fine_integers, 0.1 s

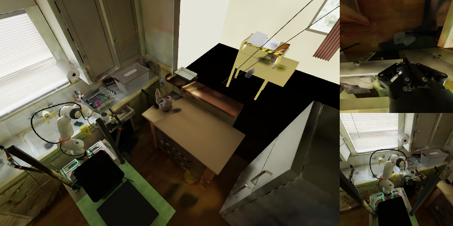R 122 -434 -88, 6 1 -100, 4 100 1, 0. Camera -1226 -92 1649, 43 -48 -77, -74 -67 0
12167,-43419,-8777,690,30790,115,30

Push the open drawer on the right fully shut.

12817,-45802,-11636,588,30732,-100,0
